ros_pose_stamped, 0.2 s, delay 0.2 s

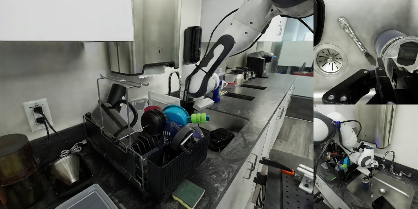R 568 -155 15, -1 3 -100, 17 98 2, 9. Camera 245 566 448, 55 -76 -35, -81 -58 -1
pose: {position: {x: 0.5678, y: -0.1552, z: 0.0145}, orientation: {x: -0.086, y: -0.996, z: -0.012, w: 0.005}}
gripper: {position: 0.0087}

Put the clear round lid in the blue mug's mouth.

pose: {position: {x: 0.5776, y: -0.1503, z: 0.0148}, orientation: {x: -0.089, y: -0.996, z: -0.006, w: -0.001}}
gripper: {position: 0.0000}
